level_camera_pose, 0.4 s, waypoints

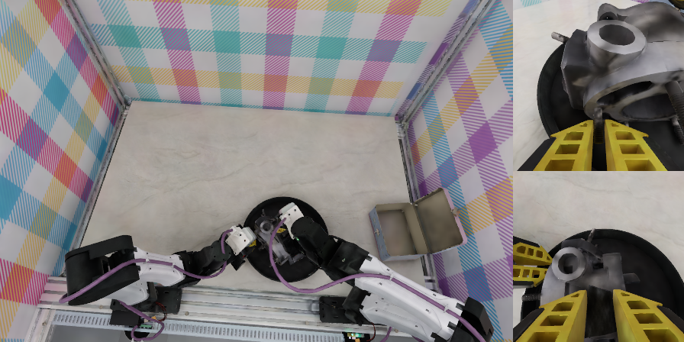R 94 851 280, -42 70 58, 80 -2 60, 21. L -4 932 271, 70 46 55, 62 0 -78, 8. Camera 1000, 1 88 48, 100 -1 0
R524713320458570558580498560021 L499733318570546555562500422008

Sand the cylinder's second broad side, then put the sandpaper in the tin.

R516717312462573557580495560016 L499733318570546555562500421003
